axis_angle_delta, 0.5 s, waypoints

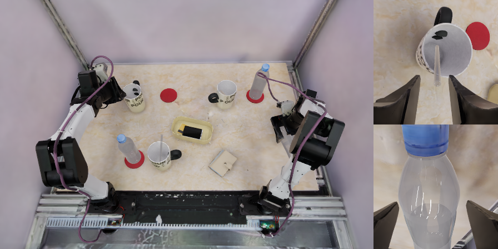R 294 -444 28, 12 5 -99, 26 -96 -2, 89. L 434 296 170, 79 -18 -59, 1 -95 30, 38. Camera -150 -35 966, 48 4 -88, 2 -100 -4

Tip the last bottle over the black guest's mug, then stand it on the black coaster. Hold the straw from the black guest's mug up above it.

right position: -0.8 0.2 -0.4; rotation: -0.01 -1.00 -0.04 1.6; gripper: 8.9
left position: 0.7 -0.3 -0.6; rotation: -0.47 -0.27 0.84 1.2; gripper: 3.8
